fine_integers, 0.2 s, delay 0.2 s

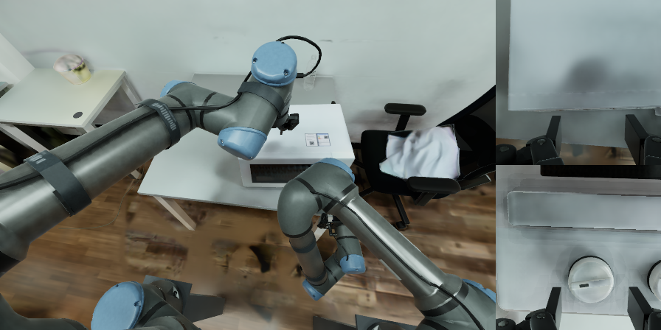R 518 -239 108, 99 11 -3, 3 4 100, 51. L 509 37 436, 37 3 -93, 10 -100 0, 50. Camera 68 3 919, 53 15 -83, 16 -98 -8
51792,-23866,10777,11494,13251,12473,5131,50889,3694,43614,-30656,-1473,-5963,4984

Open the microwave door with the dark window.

51148,-25690,12099,14008,12703,13840,5175,50888,3697,43636,-30650,-1471,-5950,5017
